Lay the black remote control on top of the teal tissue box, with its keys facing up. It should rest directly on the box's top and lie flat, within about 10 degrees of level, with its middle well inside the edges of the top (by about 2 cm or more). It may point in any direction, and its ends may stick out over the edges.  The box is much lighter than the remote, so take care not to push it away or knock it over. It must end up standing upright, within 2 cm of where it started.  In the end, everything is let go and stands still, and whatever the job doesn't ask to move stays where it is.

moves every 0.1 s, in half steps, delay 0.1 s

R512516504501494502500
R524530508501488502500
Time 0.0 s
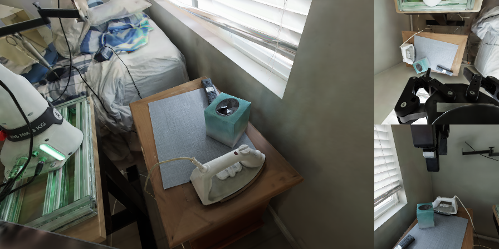C547 R443521397514597482455523587086e351442324

R549560515501476504500
R570582520500466506500
R594608521499456509500
R611626526500450511500
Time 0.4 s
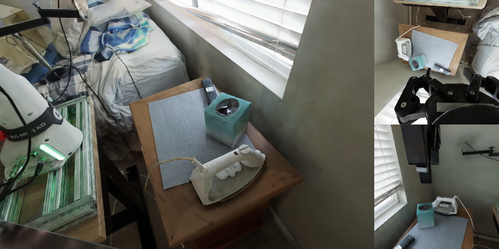C547 R449529400515598485446521582086e357440327

R620636528501446513500
R624640531501444514500
R623640534499444515500
R624638538501444513500
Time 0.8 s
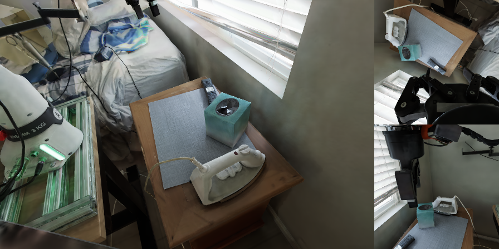C547 R464548404513599490426517566086e375436335

R626636543501442513500
R627638545501442513500
R624644544501442513500
R624650542502442512500
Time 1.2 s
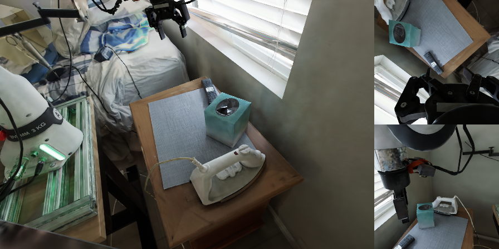C547 R479568408510599494410512543086e400439345

R617656540502442512500
R614660539502442512500
R604666537502444512500
R597670535502444510500
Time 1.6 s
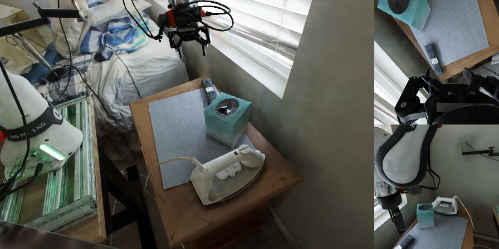C547 R493589413505600497402506517086e424450352

R583664530504448509500
R570658526503452507500
R553632520504468505500
R543608516503480501500
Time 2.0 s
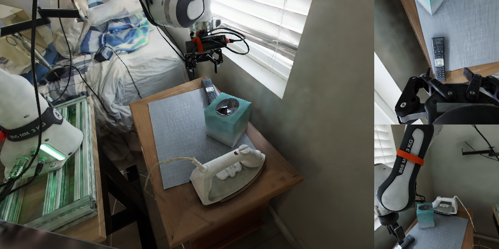C547 R502612416500600499400500493086e441466357

R533576513502488499500
R527552509499492498500
R524528506499494496500
R521514505499494496500
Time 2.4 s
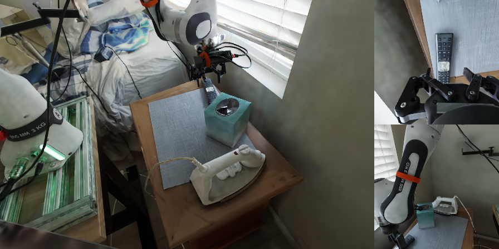C547 R504624417498600500401498488086e448476359

R518506502499496496500
R515504501499496496500
R513504501499496496500
R513504499499496496500
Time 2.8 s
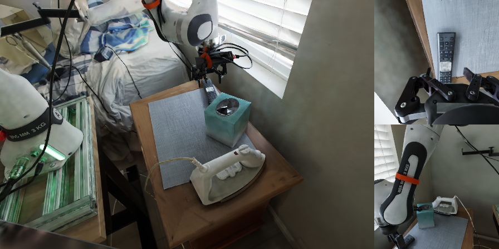C547 R505624417498600500401498488086e449477359

R511504500
R506504500
R504504500
hold
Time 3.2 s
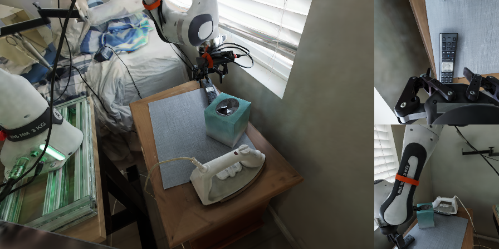C547 R506625417500600500401500487086e449478360

hold
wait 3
R494518500
R490536502
R490550502
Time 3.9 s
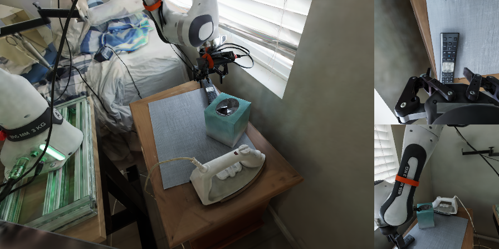C547 R506626417500600500401500486086e449479360

R492556501
R497540503
R501522504
R503508503
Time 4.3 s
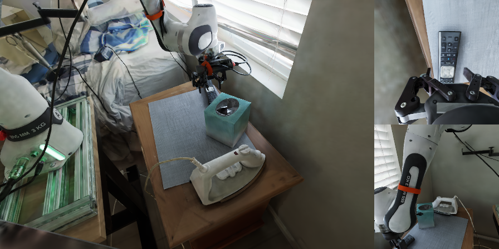C547 R505633417500600500401500485086e451482362

R503500503
R501498502499502498460
R501498502500502500460
R498500501500502500460
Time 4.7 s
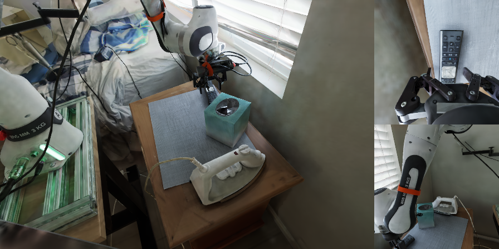C547 R505633418500600500401500485080e451483362

R498500501500502500460
R497500499500502500460
R497500499500502500460
R497500499500500500460
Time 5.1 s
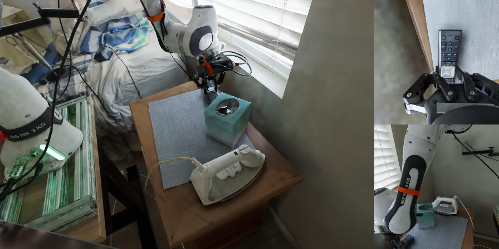C547 R505633418500600500401500486048e451483362

R497500499500500500460
R497500499500500500460
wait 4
R499484498
R499470496
R498434494
R499400492
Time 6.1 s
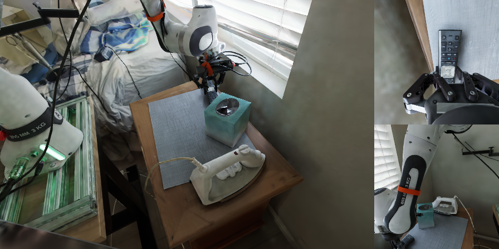C547 R506633418501600500401500486048e450482362

R496352484
R492320473
R489306449498500505490
R486304426498500507490
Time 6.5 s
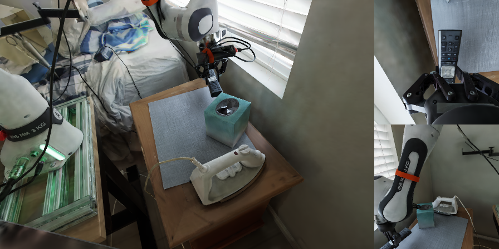C547 R509617418503600500401503487048e446473358

R487330389498498507490
R489356361499496509490
R492400336499496509490
R494432324499496509490
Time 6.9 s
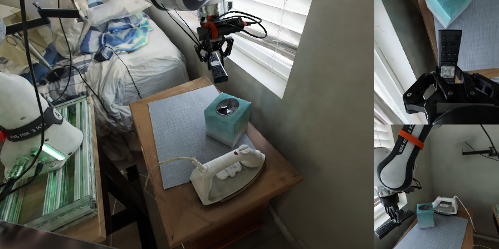C547 R512595405504600499401503488048e437458348

R496460324501496508490
R497476327503494507490
R499484344502494506490
R502486357503494503490
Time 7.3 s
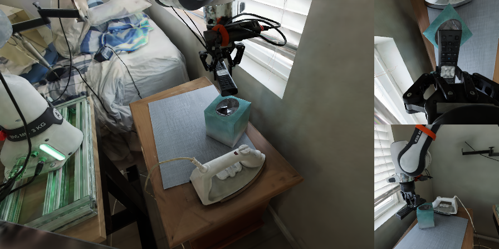C547 R515590377501600498401501488048e432452338

R502502390505496502490
R500516416505496502490
R496526452507496502490
R496534478506496500490
